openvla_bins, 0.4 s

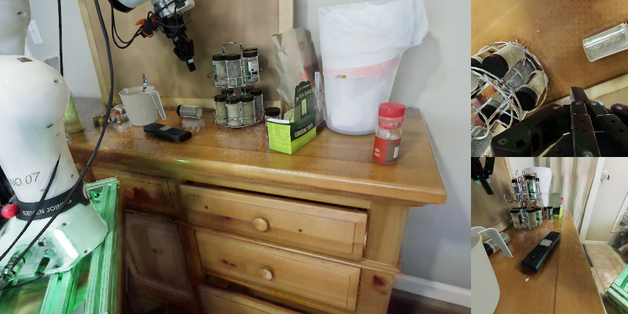R -152 -311 1009, 37 88 31, -51 -9 86, 0. Camera 354, -10 -89 -45

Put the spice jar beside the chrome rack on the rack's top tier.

122 137 133 101 53 105 0
